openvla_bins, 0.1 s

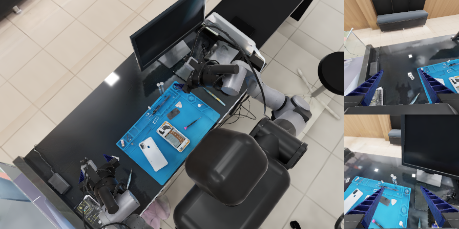R 39 -177 1210, -74 -16 66, 45 -84 30, 103. L -314 197 1081, -53 -43 73, 78 -59 21, 103. Camera 1313, 0 -31 -95

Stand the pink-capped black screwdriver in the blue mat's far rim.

129 132 130 115 128 131 174 128 128 128 128 128 128 255
